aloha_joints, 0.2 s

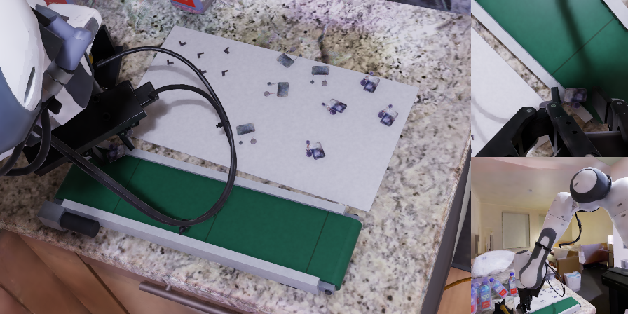R joints 13 22 3 -132 -18 155 3, 512 141 53, 6 -10 -99, -49 86 -12, 39. Camera 9 -204 863, 51 19 -84, 10 -98 -16
[0.228, 0.381, 0.057, -2.303, -0.310, 2.698, 0.044, 0.45]

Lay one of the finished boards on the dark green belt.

[0.226, 0.382, 0.058, -2.297, -0.308, 2.693, 0.040, 0.44]
